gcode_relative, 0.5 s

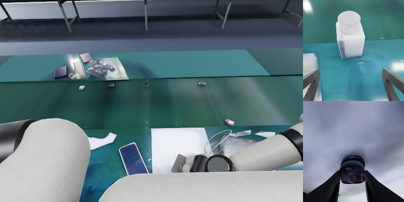R 263 -67 29, 18 -9 -98, 50 87 1, 34. L 360 550 87, 86 -5 -50, -6 -100 -1, 89. Base. Camera 63 58 630, 70 0 -71, -1 -100 -2

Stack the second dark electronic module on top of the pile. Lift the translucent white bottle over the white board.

T1 G91 G1 X0.4 Y-2.5 Z-1.2 A-0.3 B0.1 C-0.2 S50.8
T2 G91 G1 X0.0 Y0.0 Z0.0 A0.0 B0.0 C0.0 S89.6
